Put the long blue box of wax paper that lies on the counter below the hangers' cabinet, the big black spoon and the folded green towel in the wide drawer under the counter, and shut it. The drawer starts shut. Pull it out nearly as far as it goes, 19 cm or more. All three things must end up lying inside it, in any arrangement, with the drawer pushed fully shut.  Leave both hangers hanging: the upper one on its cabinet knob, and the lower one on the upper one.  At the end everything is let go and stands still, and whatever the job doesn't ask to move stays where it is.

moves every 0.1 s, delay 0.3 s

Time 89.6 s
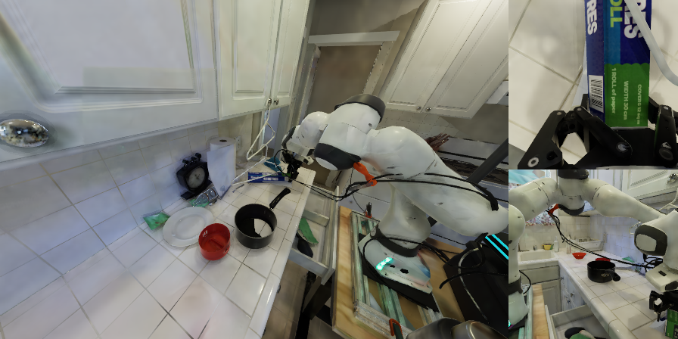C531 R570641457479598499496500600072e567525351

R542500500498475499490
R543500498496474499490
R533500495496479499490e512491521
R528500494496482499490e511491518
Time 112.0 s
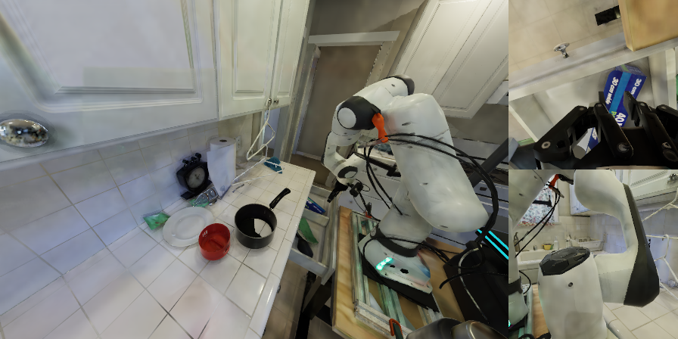C531 R641659429492599508428500431027e595506375

R536491485496484494500e517491504
R529508490497487496500
R523523496499489498500
R518527499500492498500
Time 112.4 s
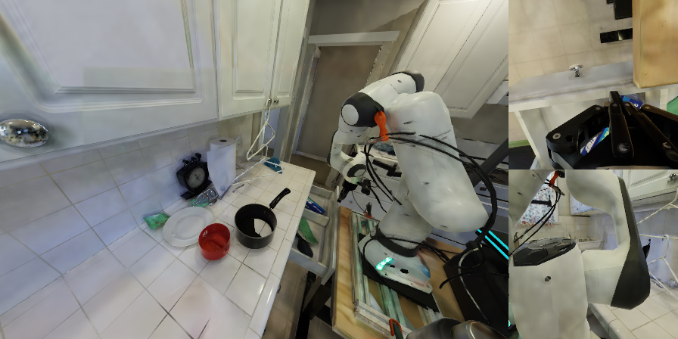C531 R652656423497600502441500420000e598503375

R514530505501495498500
R510531509501497498500
R501527513502499499500
R496523515502499500500
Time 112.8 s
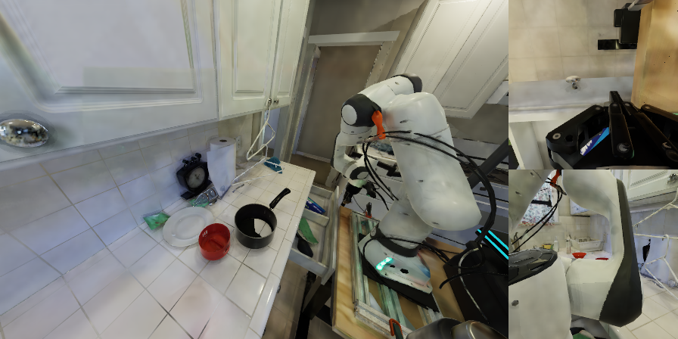C531 R656660419496600500450498414000e601505380

R492517517502500501500
R489513518503500502500
R486511519503500503500
R479510522504501505500
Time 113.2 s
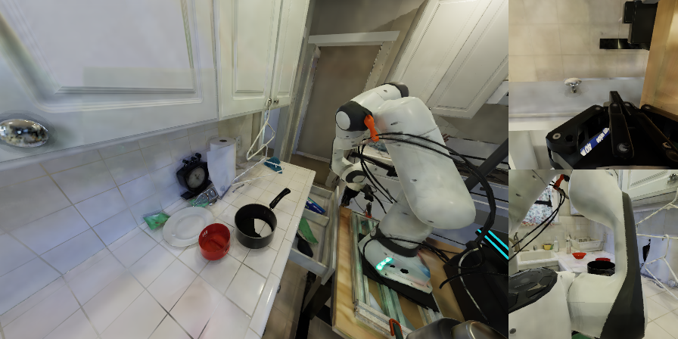C531 R655666421495600501451499413000e600510384

R466511528504501507500
R455512533505501509500
R451513534505500510500
R446516535506500512500
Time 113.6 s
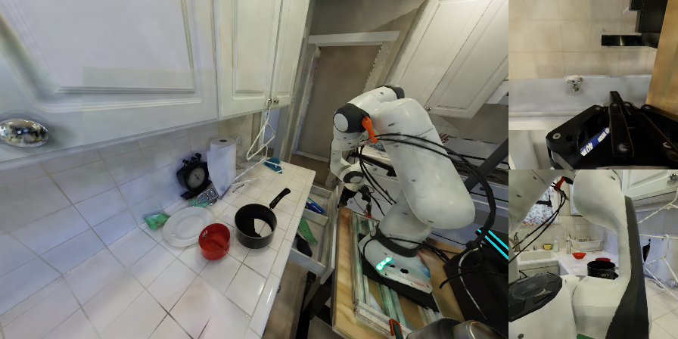C531 R653668423494600503451500413000e599512385

R443519535506500514500
R445521536507500515500e502515514
R459518530506500511500e503513513
R463518529506501511500
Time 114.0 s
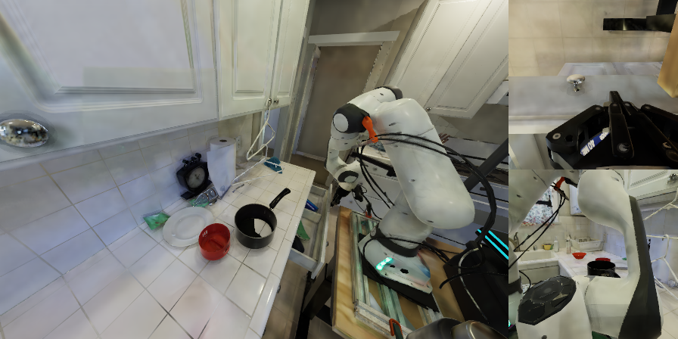C531 R643670429487599508451501413000e599513385

R465519529506501512500
R463520530507501513500
R470518526506500510500
R470516526505500508500
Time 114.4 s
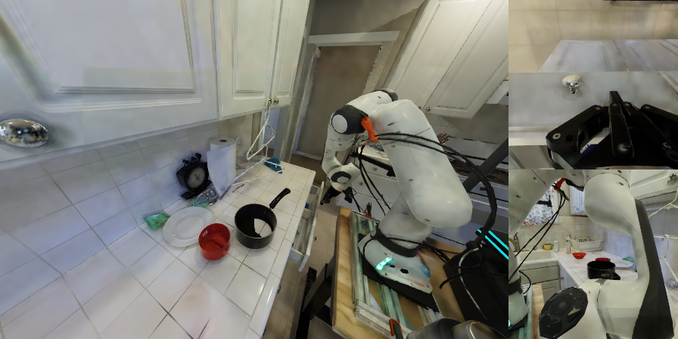C531 R629674436476596513451500413000e599515387

R471514525503500506500
R472512523503500505500
R474511521502500504500e490516504
R477510519502501504500e490516503
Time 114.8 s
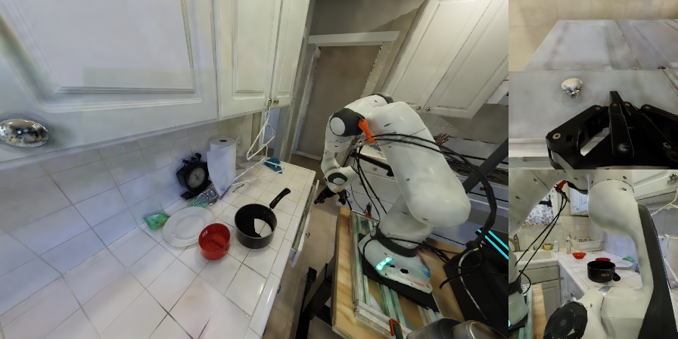C531 R621677441467593518451500413000e599518390

R480510517501501503500
R483509515
R486509512
R487508512
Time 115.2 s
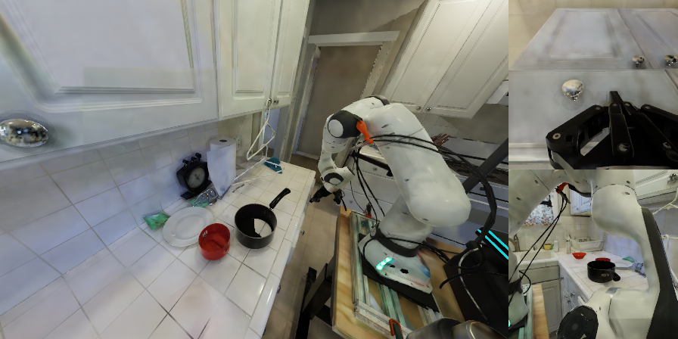C531 R615678445463591520452500412000e598520390

R486508511
R486508512500502501500
R486508511
R488508510
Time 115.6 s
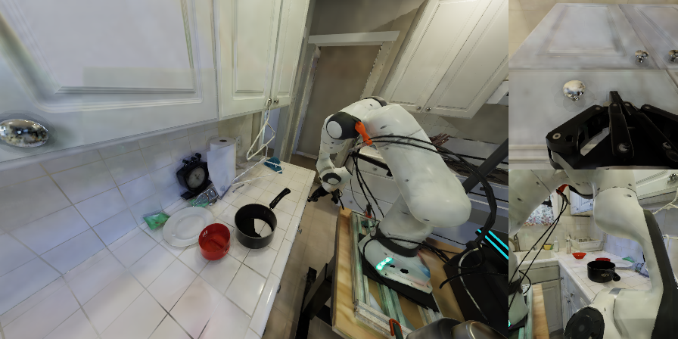C531 R613679446463590521452501412000e597521390

R490508509
R492508508
R493507507
R494507506
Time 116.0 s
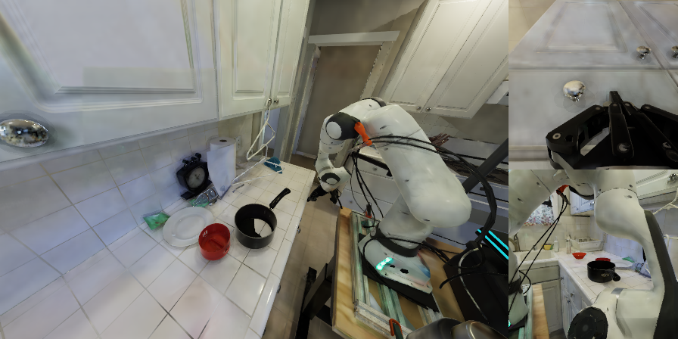C531 R611679448462590521452501412000e596521390

R494507506
R494507506
R495505505
R496504504
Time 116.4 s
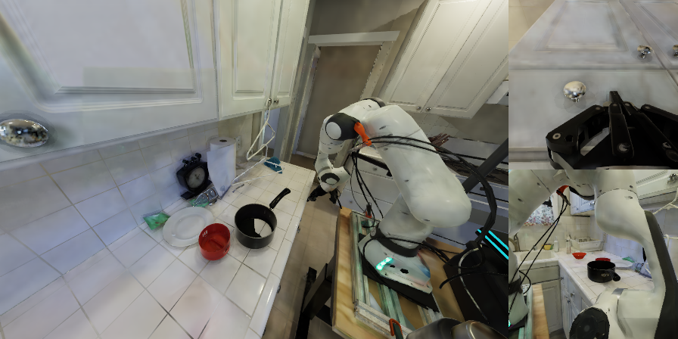C531 R611679448462590521452501412000e596522390

R497502503
R497500503
R497499502
R497499502
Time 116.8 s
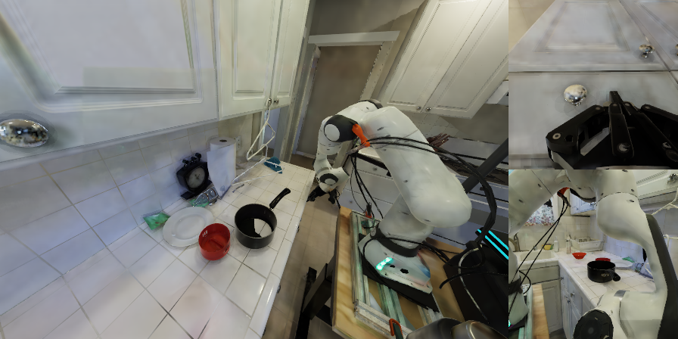C531 R610681449462590521451500413000e595523391

R497499502
R497499502
R497499502
R497499502
R497499502
R497499502
R506493497
R514487493
R526475486499500498532
R537463479498500497532
R540446472496500495540
R537432468494500493540
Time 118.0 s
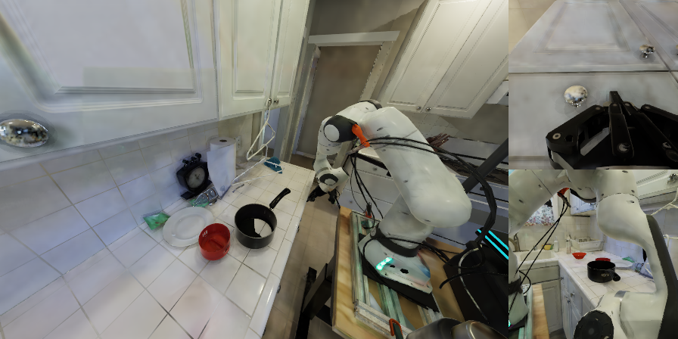C531 R611681449463590521451500413001e595523391

R526430469494500492540
R515433471495500492540
R508452473496500495540
R506470474497500497540
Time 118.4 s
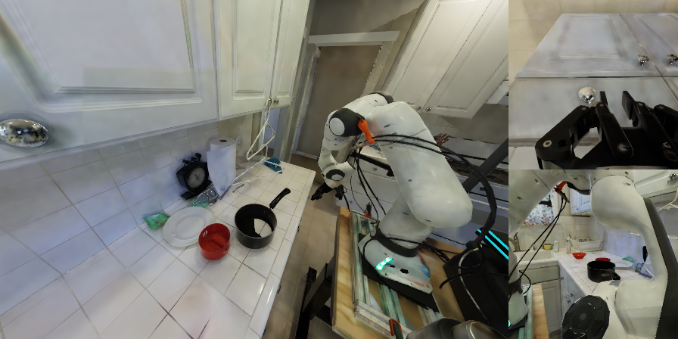C531 R620670447468593518451501413032e598515387

R509485476498500499535
R514493478498500499526
R515496481498500498518
R514495483498500498509
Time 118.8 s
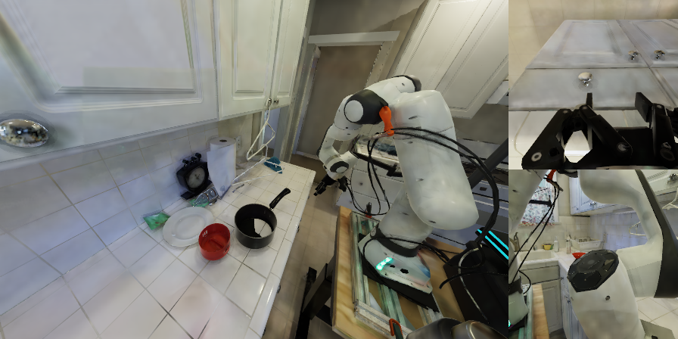C531 R619657445472594517451501413066e602503378

R511494487
R506494492
R501495496
R499497499
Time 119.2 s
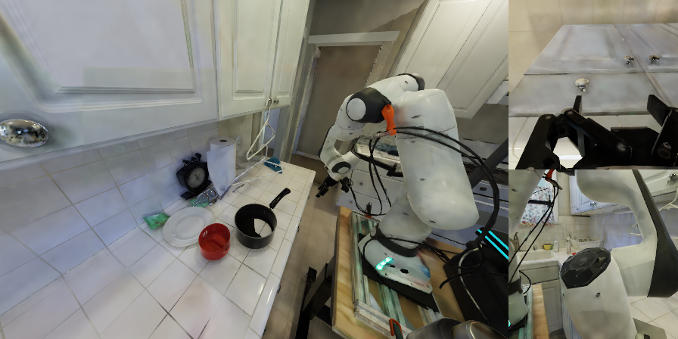C531 R622657442473595515451500413088e603502377

hold
hold
R501502502
R501503501
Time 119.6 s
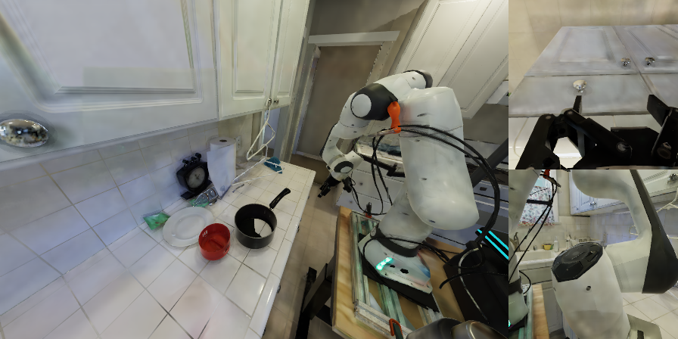C531 R623655440473595515451500413088e605500376

R501503501
R501503501
R501503502
R501503501
R501503502
R501503502
R501503502
R501502502
R500502502
R500501502
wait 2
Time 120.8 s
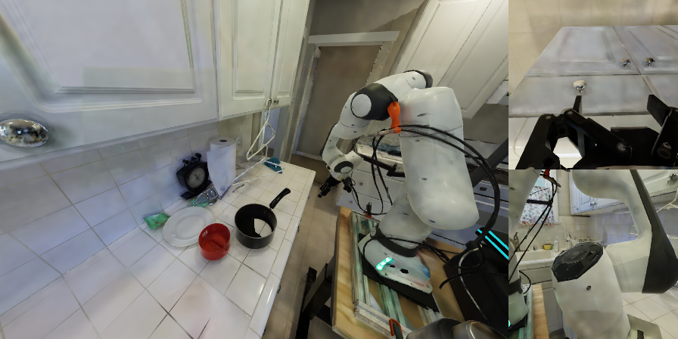C531 R623656440473595515451500413088e605500376

hold
hold
hold
